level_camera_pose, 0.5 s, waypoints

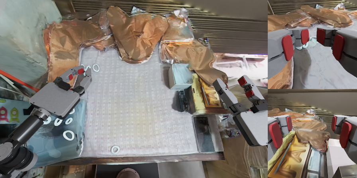R 450 474 232, -15 19 97, 99 3 15, 106. L -214 560 317, 36 32 88, 92 4 -39, 20. Camera 623, 5 93 36, 100 -5 0
R613619308485519597599503515106 L446640329536532588592504461020

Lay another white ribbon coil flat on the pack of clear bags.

R613618308485519597599503515106 L433636286552528580582507444019
